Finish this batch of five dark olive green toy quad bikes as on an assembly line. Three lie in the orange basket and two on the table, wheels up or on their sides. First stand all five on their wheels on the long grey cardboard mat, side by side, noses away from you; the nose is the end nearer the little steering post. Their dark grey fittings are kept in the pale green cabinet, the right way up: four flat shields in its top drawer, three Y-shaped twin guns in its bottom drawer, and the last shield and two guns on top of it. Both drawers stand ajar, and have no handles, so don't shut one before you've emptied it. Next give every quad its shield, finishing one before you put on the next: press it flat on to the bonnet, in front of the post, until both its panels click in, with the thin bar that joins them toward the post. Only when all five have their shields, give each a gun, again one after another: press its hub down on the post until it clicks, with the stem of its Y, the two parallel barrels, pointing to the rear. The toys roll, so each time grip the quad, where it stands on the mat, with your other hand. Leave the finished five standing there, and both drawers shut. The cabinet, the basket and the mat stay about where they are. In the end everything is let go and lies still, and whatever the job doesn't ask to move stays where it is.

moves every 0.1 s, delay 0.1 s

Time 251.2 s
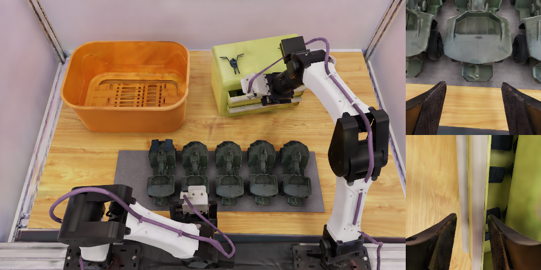C559 R551711412457587525482465592037 L494728332496540591600502503066

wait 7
R500501498
R500501496501500500500
R501501493
R501499490
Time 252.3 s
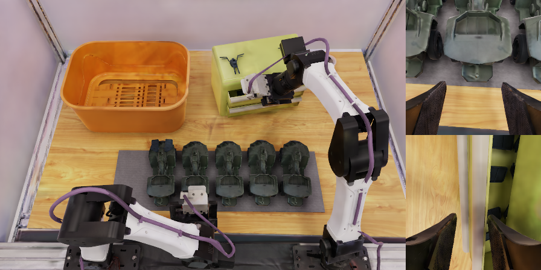C559 R552712411458587524482465592037 L494728332496540591600502503066

R502496486
R502496482
R503496477
R504496474
